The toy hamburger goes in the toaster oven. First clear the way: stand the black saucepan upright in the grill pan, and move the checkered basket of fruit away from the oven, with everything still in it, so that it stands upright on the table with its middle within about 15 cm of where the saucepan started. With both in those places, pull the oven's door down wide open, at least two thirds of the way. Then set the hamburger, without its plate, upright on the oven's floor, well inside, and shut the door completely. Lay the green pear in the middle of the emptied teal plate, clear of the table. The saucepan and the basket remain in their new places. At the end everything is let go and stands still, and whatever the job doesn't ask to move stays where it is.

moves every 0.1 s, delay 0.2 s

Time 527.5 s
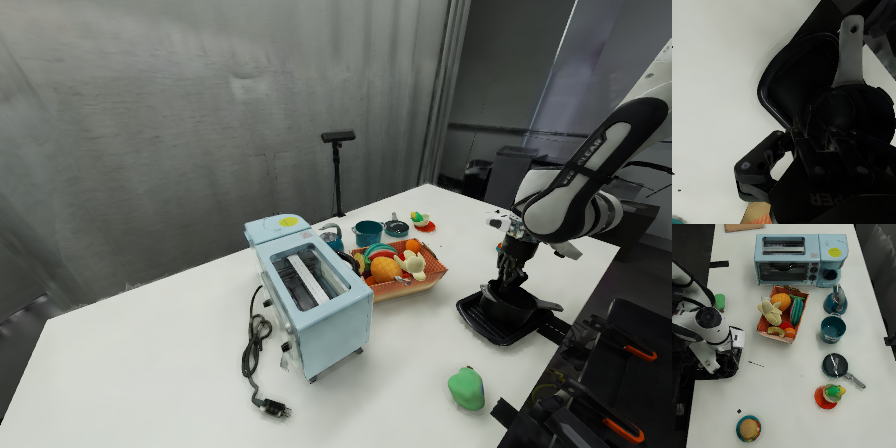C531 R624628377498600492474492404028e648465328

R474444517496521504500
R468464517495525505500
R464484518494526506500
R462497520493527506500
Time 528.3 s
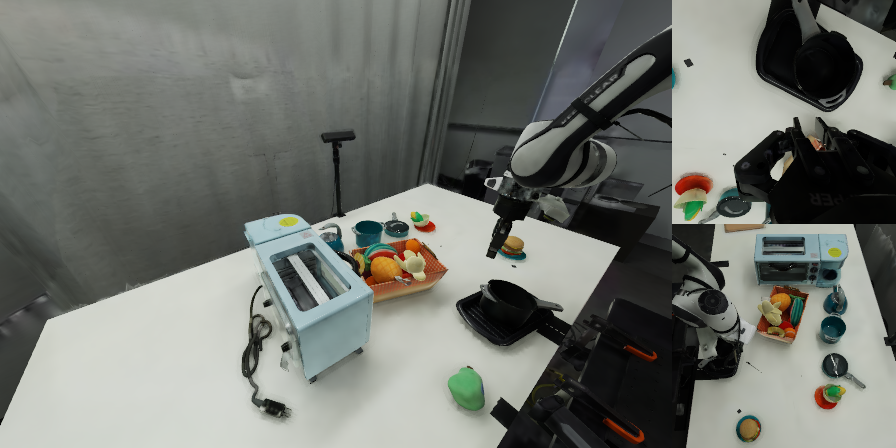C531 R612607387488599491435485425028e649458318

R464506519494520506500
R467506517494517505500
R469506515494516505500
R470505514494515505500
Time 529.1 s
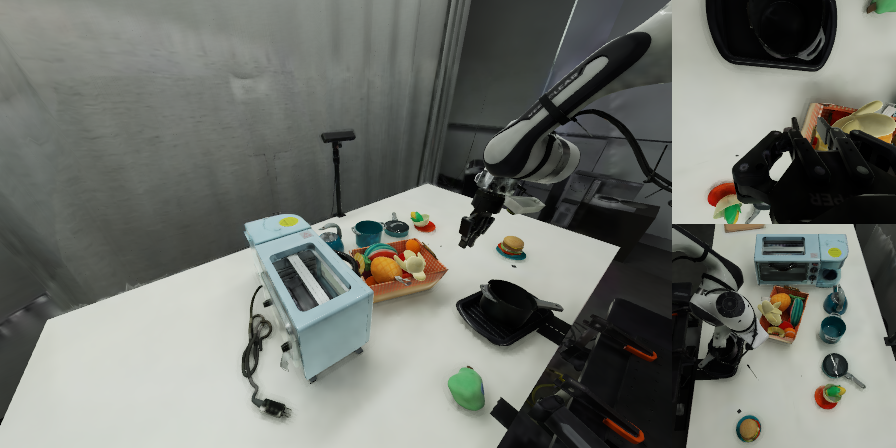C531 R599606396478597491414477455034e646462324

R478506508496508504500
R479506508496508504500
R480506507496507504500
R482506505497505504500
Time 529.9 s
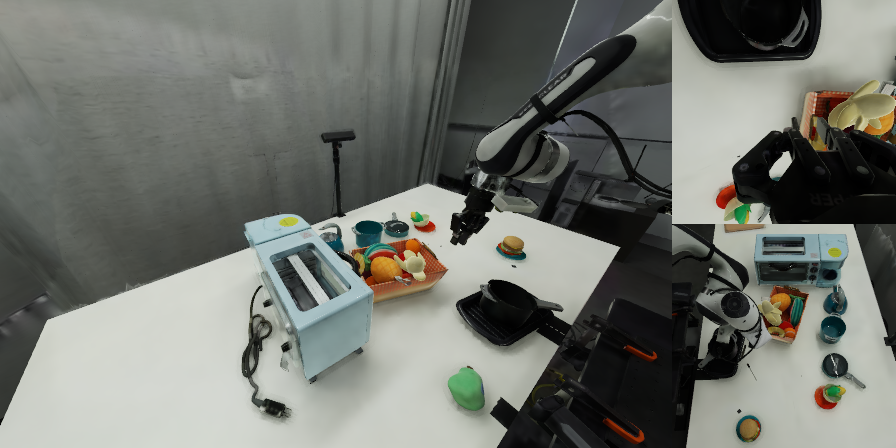C531 R596606399476597492410474464034e645463326

R487506502497502503500
R489506502498501502500
R492505501
R496503501
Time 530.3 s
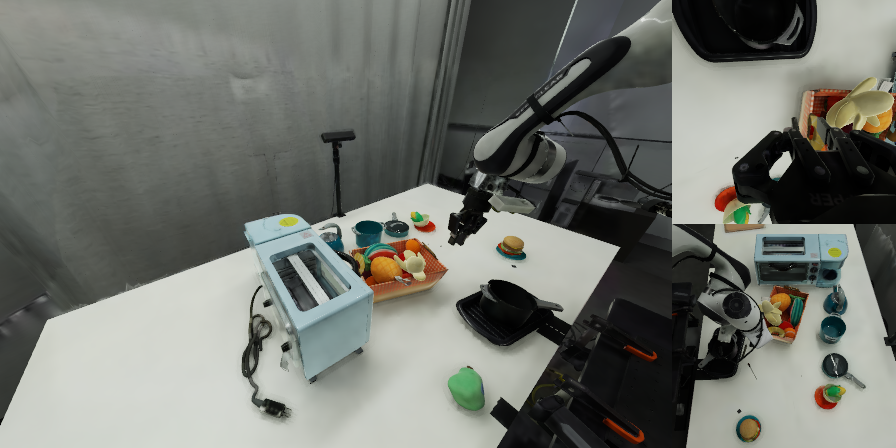C531 R593607399474596490410472466034e644464327

hold
R501499500
R502498500
R503498499
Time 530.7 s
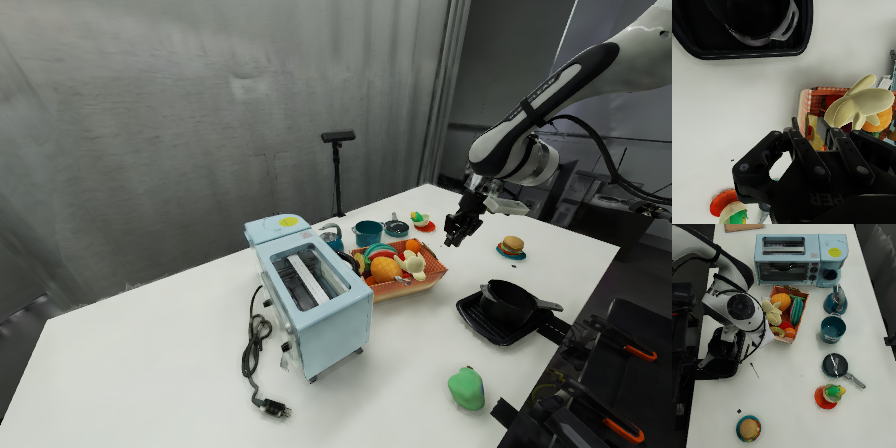C531 R591608399473596490410471467034e644465328

R503498499
R503498499
R503498499
R502498499
R502498498
R501498498
R501498498
R501498498
R502498498
R502499498
R502500498
R501501498
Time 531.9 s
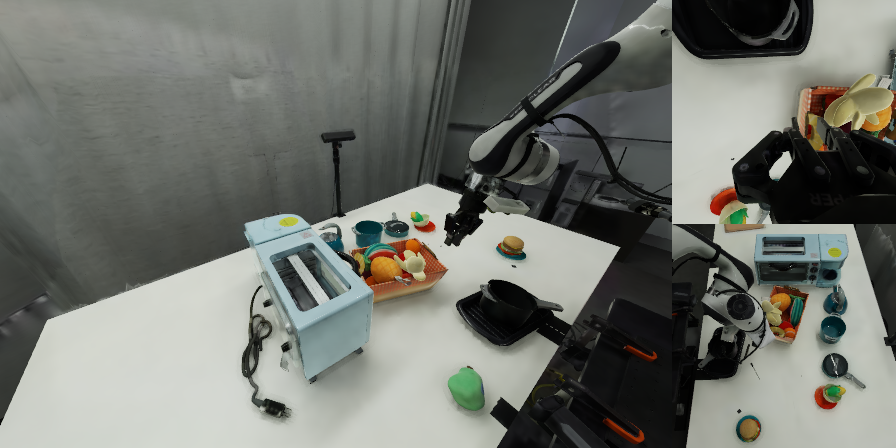C531 R592608400473596490410471466034e644465328

hold
hold
hold
hold
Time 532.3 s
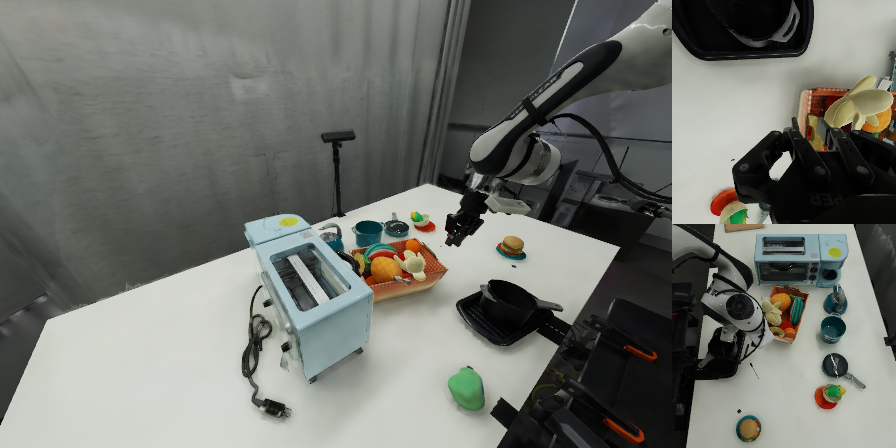C531 R592608399473596490410472466034e644465328

hold
R490504494500503500500
R480509486500506500500
R477523486500506500500
R477536489501506500500
R481541495501505500500
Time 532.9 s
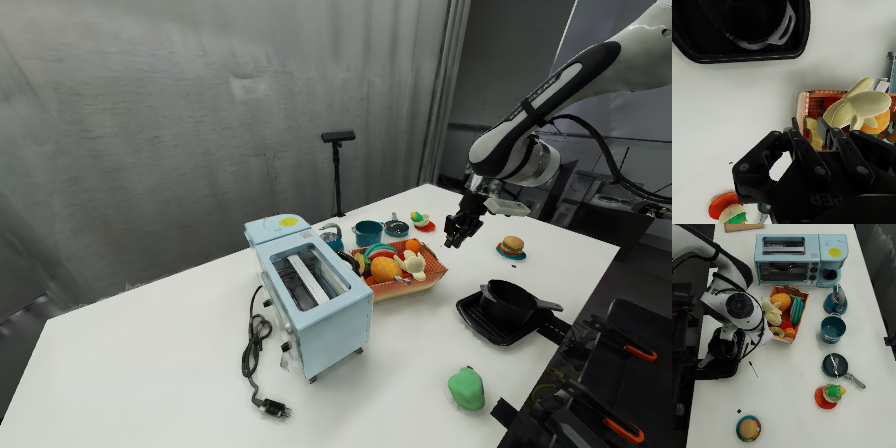C531 R589609396473596490410471468034e642466328

R483549499500504500500
R483553502500504500500
R482550505500503500500
R482537508500503501500
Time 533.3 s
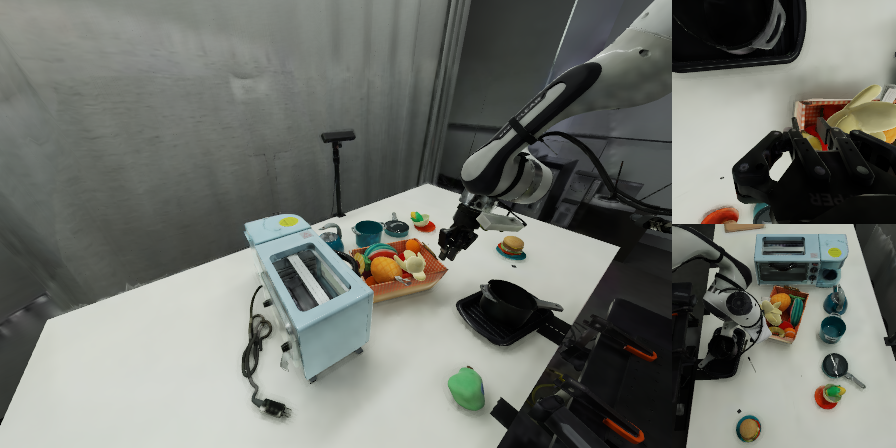C531 R586620392474596490409472469034e639470332

R484523510500503501500
R487513511501503502500
R489507510501503502500
R490506509501503501500
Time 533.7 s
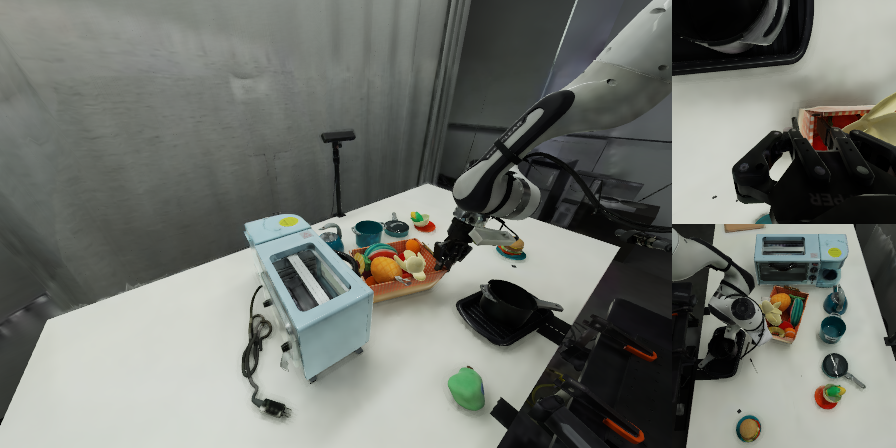C531 R584627392474596490409472469034e637475336

R491507508
R492507506
R495507504
R497505502
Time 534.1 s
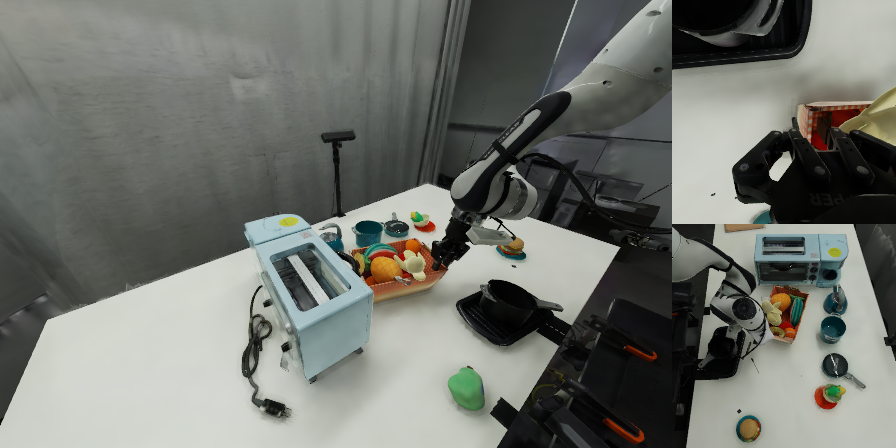C531 R583628393473596491409472470034e637476337

R499502501500501500495
R500500500500500500495
R501498500
R501498499
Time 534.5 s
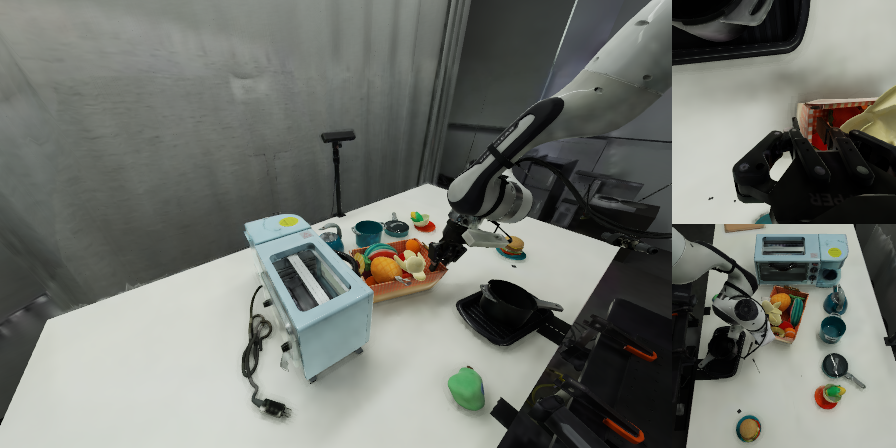C531 R582629394473596492408472471028e636477338

R501498499
R501498499
R501498499
R502498499
R502498499
R502498499
R502498499
R502498499
R501498499
R501498499
R501498498
R501499498
R501499498
R502500497
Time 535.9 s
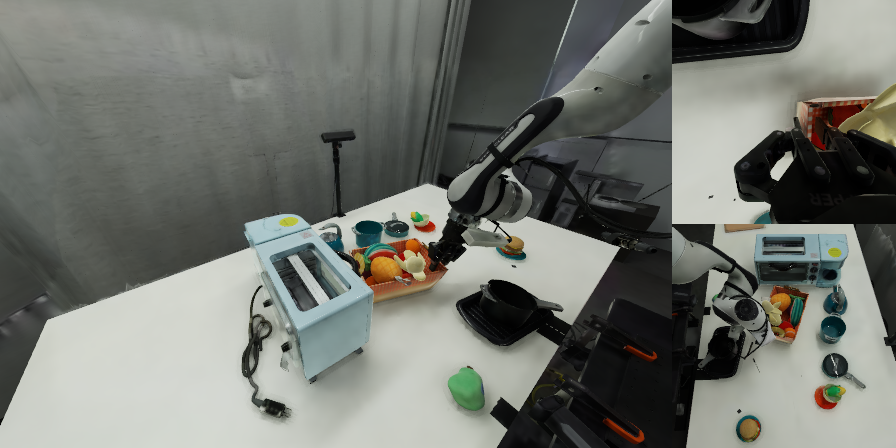C531 R582629394473596492408472471028e636477338

R502500497
R501500498499500500472
R501500499499500500472
R500499499500500500474
R500499499500500500483
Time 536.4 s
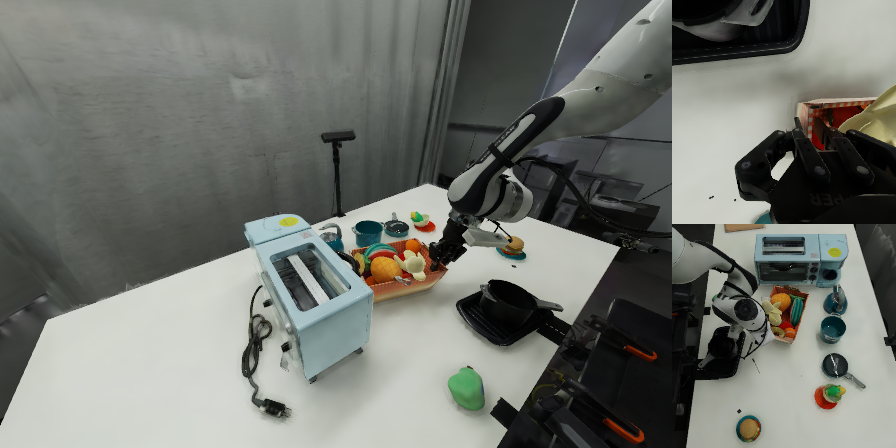C531 R582629394473596492408472472013e636477338

R499499499500500500492
R499499500500500500493
R499499500500500500493
hold
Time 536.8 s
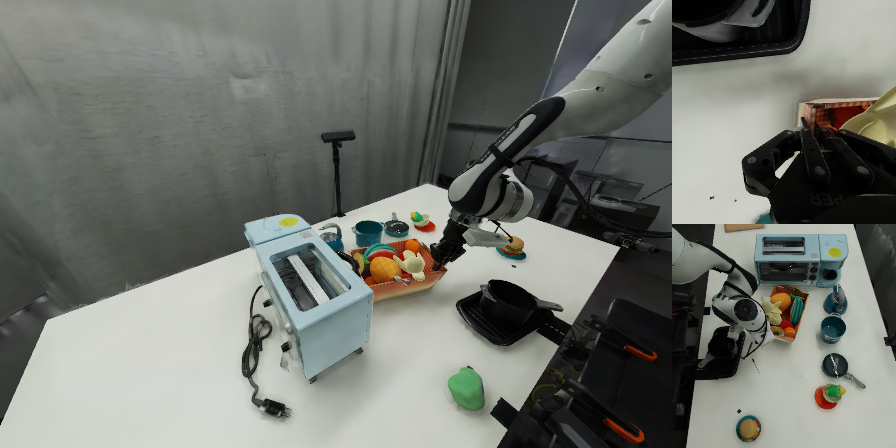C531 R582629394473596492408472471008e637476338

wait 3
R501480501
R502461502
R513451511
R525447520500500500493
R537461527
R544478531
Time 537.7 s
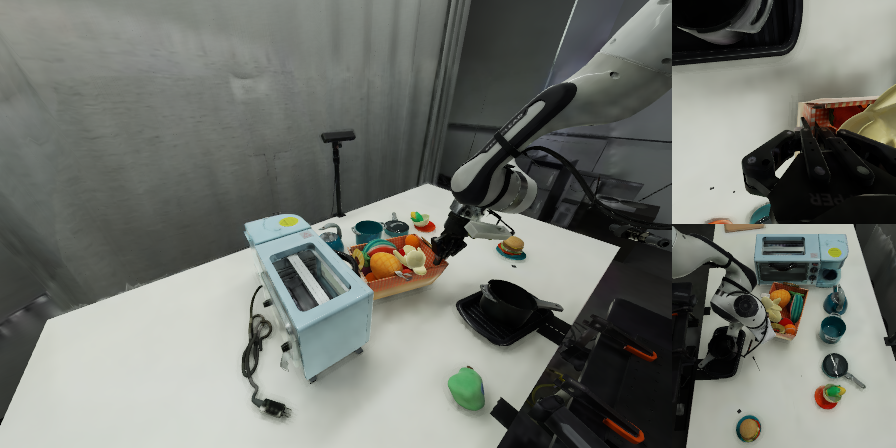C531 R583619395473596490409471470008e639472334

R544493532501499500493
R540502533
R536504535501497501493
R532505539501497501493
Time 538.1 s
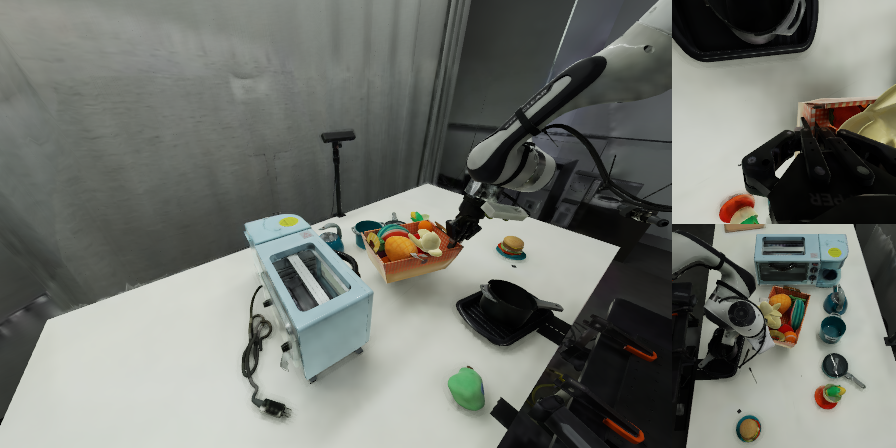C531 R597613403474596490408472472008e645468332

R532506542501497502493
R532508544501497502493
R533509544501497502493
R533510544501497501493
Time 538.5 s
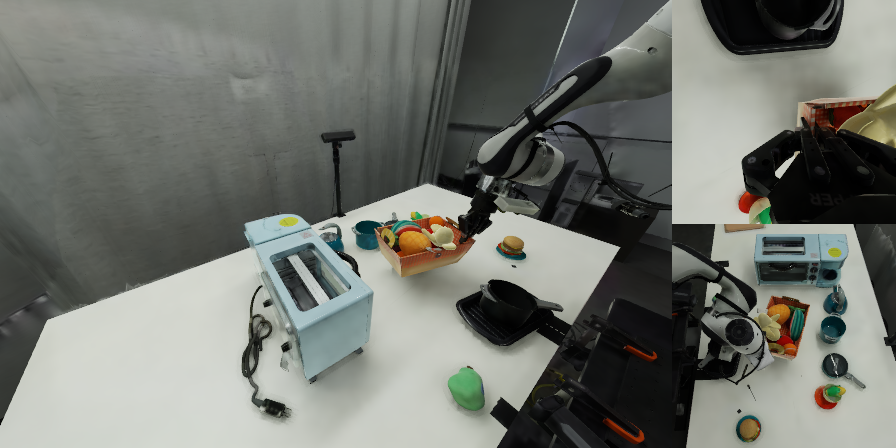C531 R609613410474596490409472470008e649469334

R533511544501497501493
R533511544501497502493
R533511545501497502493
R534511545501497502493
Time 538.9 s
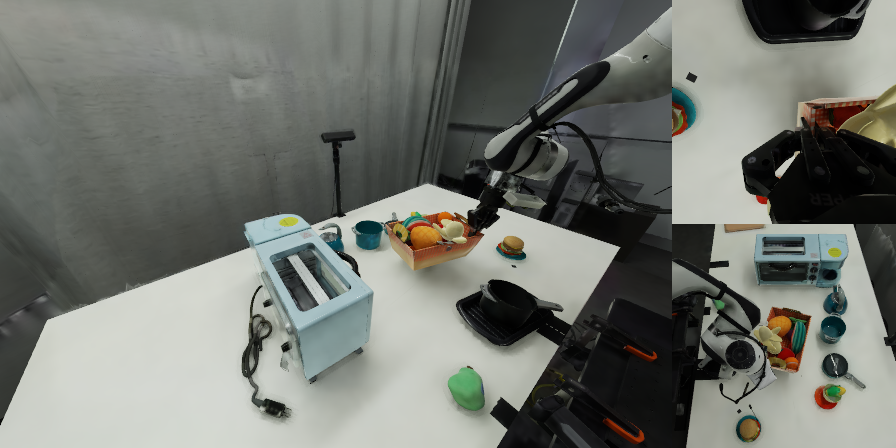C531 R620613419475596490409473469008e653473338

R534511545501497502493
R534511545501497502493
R534512545501497501493
R534512544501497501493
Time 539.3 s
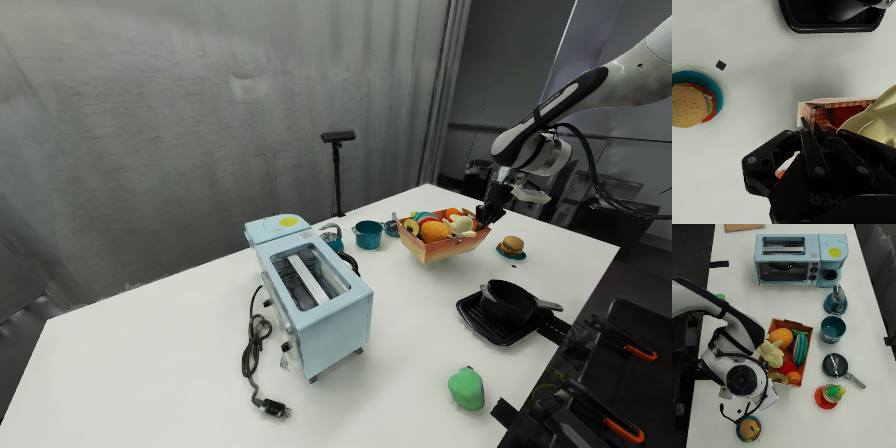C531 R632614429474596490409472468008e657477343

R532518543501497501493
R528523540501497502493
R523526536501497502493
R518526531501497502493
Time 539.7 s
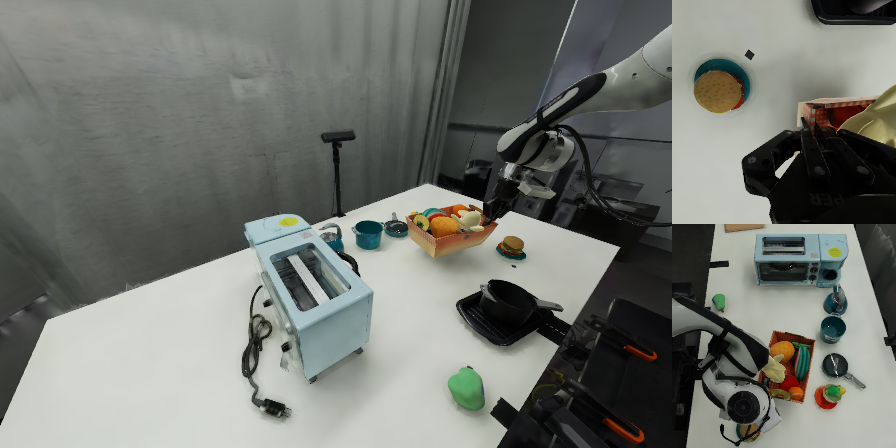C531 R643615438475596489409473468008e660483347

R510527524501497502493
R504526519501497501493
R500524515501497501493
R498522513501497501493
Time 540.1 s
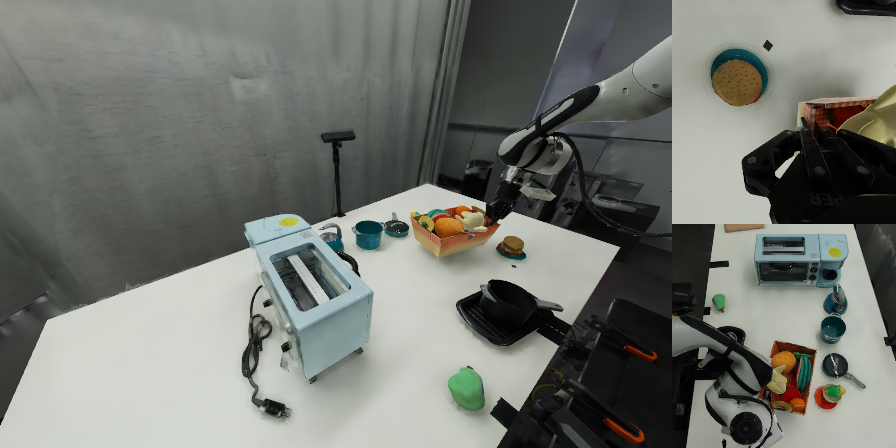C531 R648621442474596489410472468008e663490351

R498520512502497501493
R498519511502497501493
R498519511502498501493
R498519512502498501493
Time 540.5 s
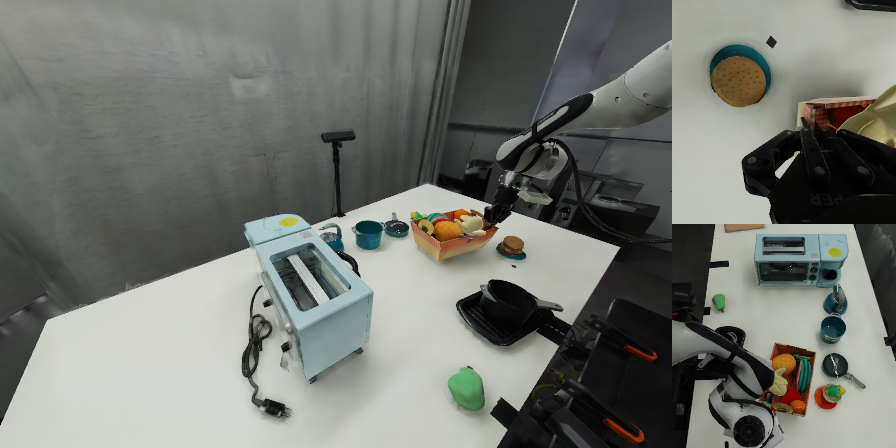C531 R648625443474596488410472467008e663493353

R498516512502498501493
R498514512503498501493
R498512512503498501493
R498510512503498501493
